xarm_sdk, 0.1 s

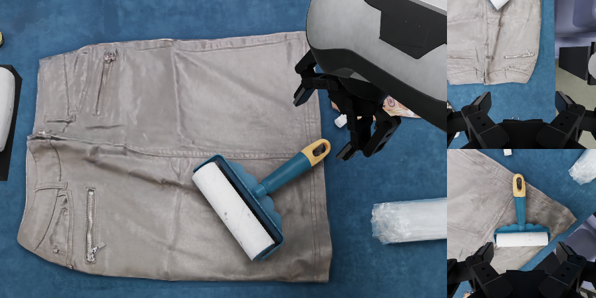R 428 -131 194, -21 29 -93, -83 -56 1, 85. L 327 246 315, 0 -1 -100, -100 2 0, 85. Camera 152 0 869, 34 0 -94, -1 -100 0
right.set_servo_cartesian([427.7, -131.2, 193.8, 179.3, 21.2, -56.5])
right.set_gripper_position(850)
left.set_servo_cartesian([326.5, 245.7, 315.3, -180.0, -0.5, -91.0])
left.set_gripper_position(850)

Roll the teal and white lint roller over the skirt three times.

right.set_servo_cartesian([435.4, -123.4, 185.7, 179.9, 23.1, -54.4])
